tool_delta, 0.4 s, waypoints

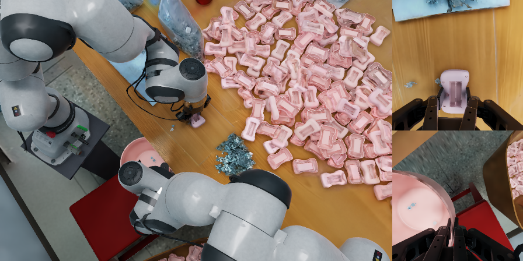R -179 1211 145, 1 100 0, 9 0 -100, 8. L -9 1107 401, 0 100 -1, 81 0 59, 42. Camera 1125, 0 96 30, 100 0 0

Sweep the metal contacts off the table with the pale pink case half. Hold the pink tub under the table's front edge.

R500500500500500500492 L508418506500501494460
